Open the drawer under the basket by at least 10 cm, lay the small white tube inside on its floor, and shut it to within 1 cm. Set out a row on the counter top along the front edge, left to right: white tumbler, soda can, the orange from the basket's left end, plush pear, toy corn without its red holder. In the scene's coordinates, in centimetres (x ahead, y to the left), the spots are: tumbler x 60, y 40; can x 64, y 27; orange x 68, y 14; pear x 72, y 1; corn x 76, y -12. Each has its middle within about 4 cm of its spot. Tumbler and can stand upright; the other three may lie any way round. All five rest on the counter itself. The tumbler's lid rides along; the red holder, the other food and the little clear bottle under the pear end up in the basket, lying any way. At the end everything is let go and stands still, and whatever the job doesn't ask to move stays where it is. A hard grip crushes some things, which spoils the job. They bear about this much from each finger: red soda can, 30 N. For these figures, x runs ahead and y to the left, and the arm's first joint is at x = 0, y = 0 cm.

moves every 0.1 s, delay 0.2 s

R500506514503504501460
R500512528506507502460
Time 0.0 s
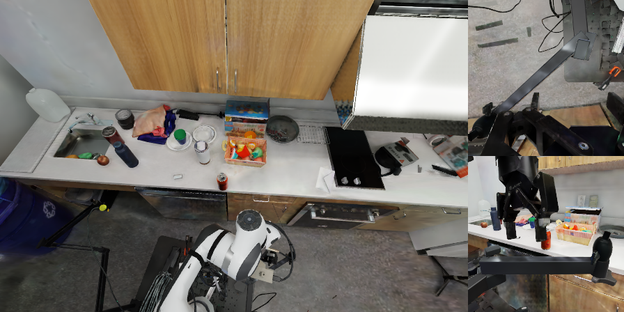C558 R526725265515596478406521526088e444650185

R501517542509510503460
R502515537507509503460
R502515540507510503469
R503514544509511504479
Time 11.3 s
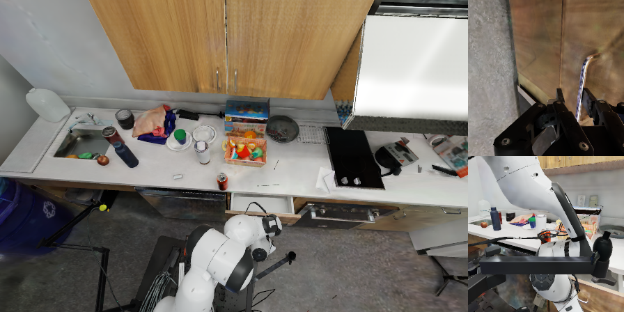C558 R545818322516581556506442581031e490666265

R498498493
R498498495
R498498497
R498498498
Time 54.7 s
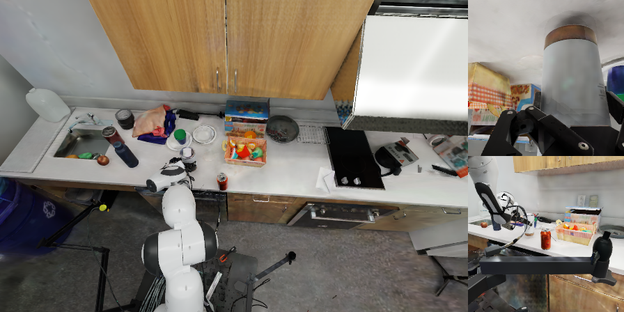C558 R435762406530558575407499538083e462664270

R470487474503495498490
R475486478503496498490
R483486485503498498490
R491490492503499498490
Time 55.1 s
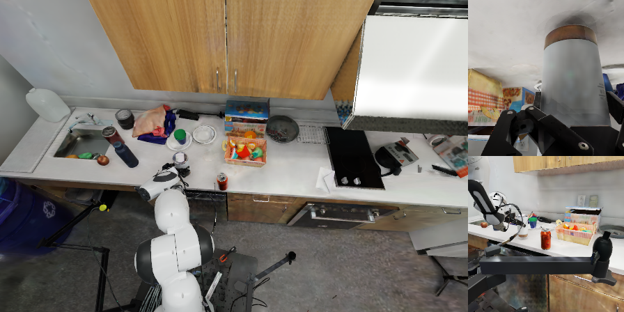C558 R425763397526559577405499533083e459660267

R496494498503500498490
R499497501503500498490
R499498503504500498490
R499497505504501498490
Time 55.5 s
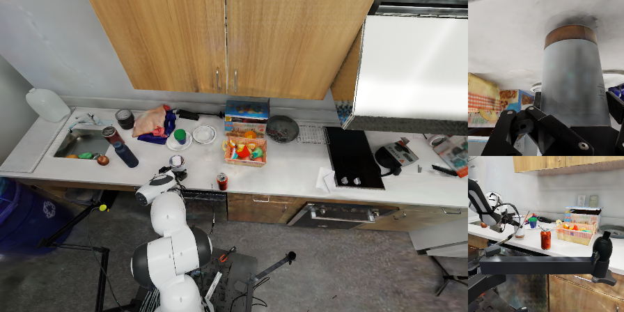C558 R422764393524559577405499531083e458659265

R499498507504501498490
R499499508503501498490
R499501509503501497490
R499499509503501497490
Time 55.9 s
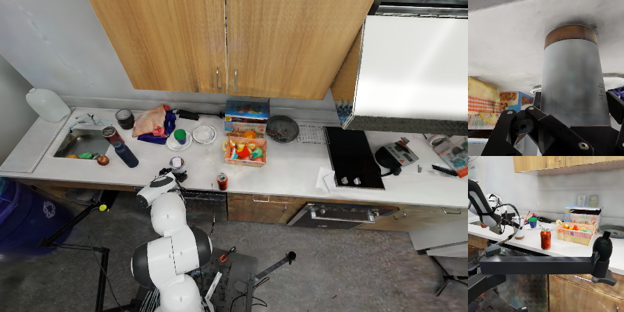C558 R422766392524559577405499530083e458659265

R499498509503501498490
R499498509503501498514
R499498509503502498505
R499498508503502498505
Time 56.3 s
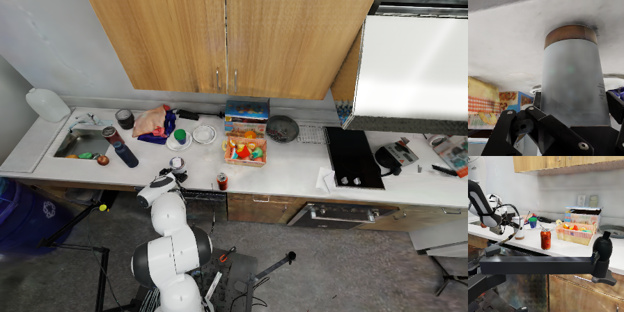C558 R422766392524558578405499530083e458659265

R499498508503501498500
R497499507
R497500506
R498501505
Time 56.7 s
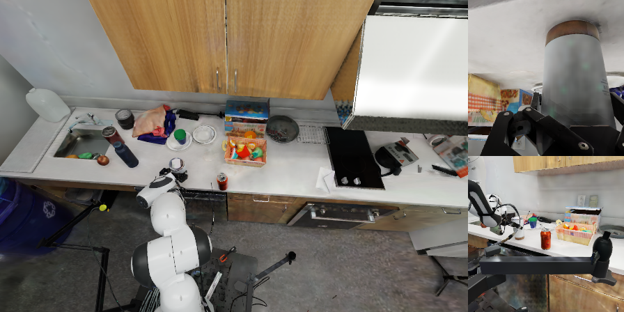C558 R422766393525557578405500531088e458660266

R498501504
R499500502
hold
hold
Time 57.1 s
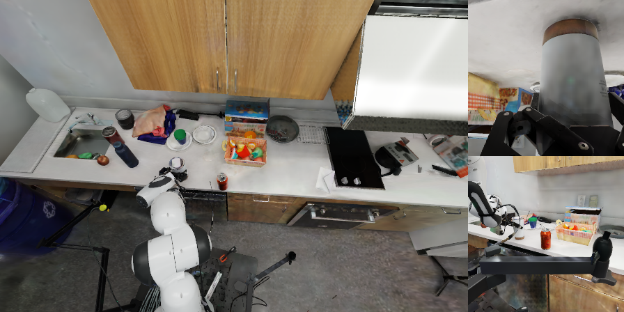C558 R422766394526556579405500531088e458660267

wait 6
R501499491
R501498483
R497493470
R495487459
R496475448499501500500
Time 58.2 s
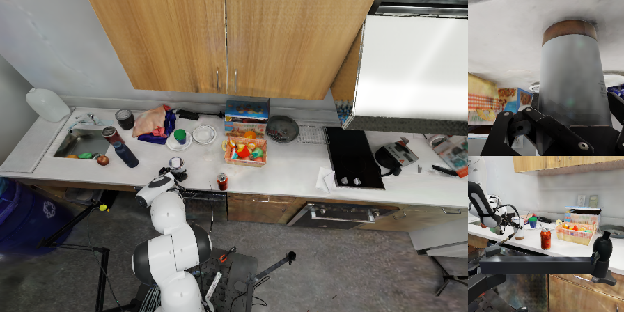C558 R421766394525556579405500530088e458660266

R499465441
R518466446494505502500
R535470452489507504500
R544478462486506504500
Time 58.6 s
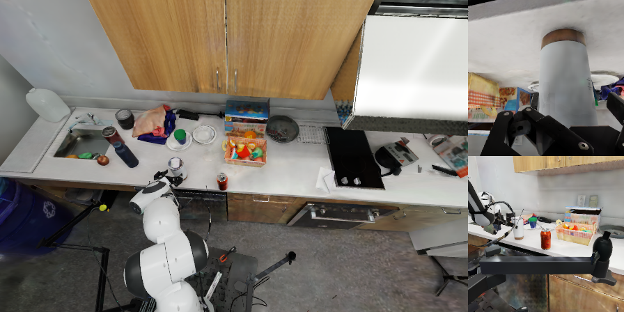C558 R417761384524557579405499530088e456655259

R550483470484506505500
R550487474484505506500
R549489476483505507500
R548489477486502506500
